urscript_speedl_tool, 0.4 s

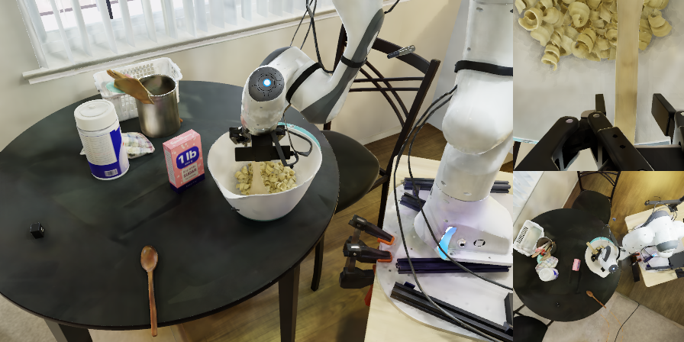R -6 693 939, -6 83 56, -100 -1 -9, 48. Camera 839, 0 64 77, 100 0 0

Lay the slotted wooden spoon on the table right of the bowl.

speedl(in_tool([0.001, 0.000, 0.016, 0.01, 0.00, 0.01]), a=5)
rq_move(230)
